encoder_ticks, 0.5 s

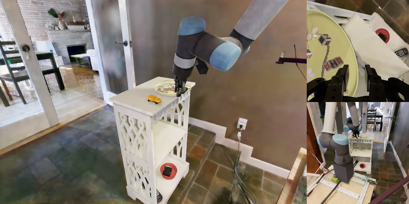R joints -177 -63 123 -171 -105 123, 564 101 36, 37 -24 -90, -75 49 -44, 24. Camera 148 585 278, 70 -57 -42, -64 -76 -4
36,1328,3448,100,853,3451,24

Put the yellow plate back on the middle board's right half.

33,1333,3448,96,855,3449,22
